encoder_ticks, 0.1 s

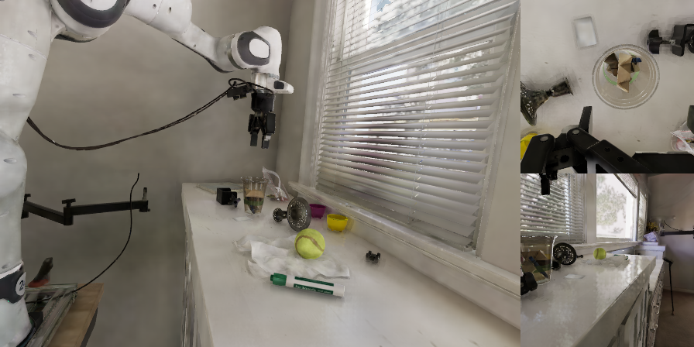R joints 33 13 -7 -87 2 100 20, 563 285 210, 0 1 -100, -12 99 1, 88. Camera 310 -578 246, 29 95 -13, 96 -28 9
2422,2193,1970,1060,2065,3186,2272,88

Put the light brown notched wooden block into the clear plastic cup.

2421,2202,1969,1073,2067,3178,2270,87
